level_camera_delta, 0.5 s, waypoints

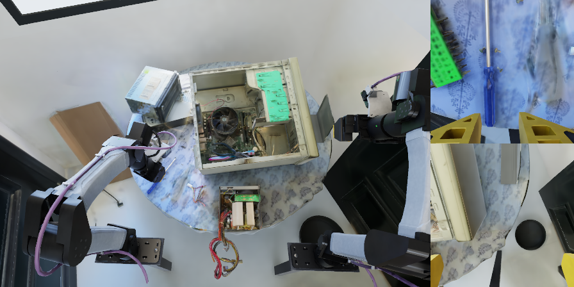R 382 550 367, -1 89 46, 100 2 -2, 93. L -218 775 349, 14 98 15, 86 -5 -51, 25. Camera 861, -1 85 52, 100 1 0

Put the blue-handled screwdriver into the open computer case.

R500500500 L491516500500500506501
